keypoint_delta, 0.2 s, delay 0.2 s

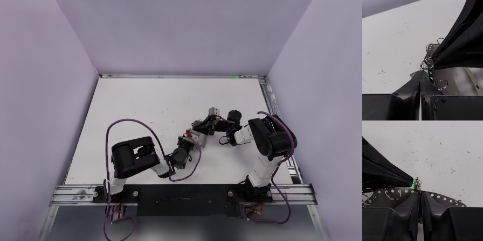R 78 756 412, -99 6 11, 11 3 99, 2. L 43 757 391, 30 0 95, 94 16 -29, 2. Camera 854, 0 86 52, 100 0 0

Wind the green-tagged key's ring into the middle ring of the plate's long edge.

R500502500500501512500500503 L501492500499508499508509497
